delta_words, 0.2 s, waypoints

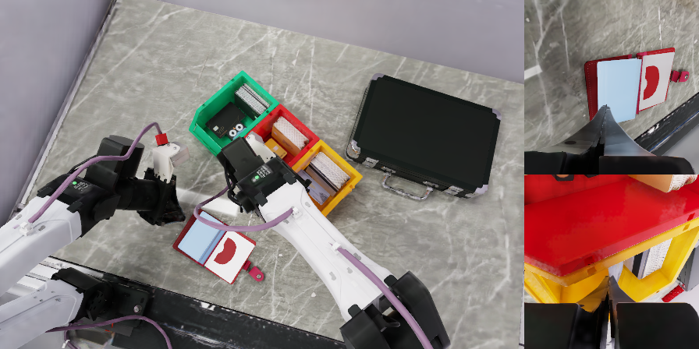R 82 692 165, 34 86 39, 61 -52 60, 1. L -168 704 115, 60 79 10, 73 -50 -46, 0. Camera 766, 0 96 27, 100 0 0

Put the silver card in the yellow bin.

R right 9 down 12 away 1 tipnear 1 tipright 2 close 1 L right 0
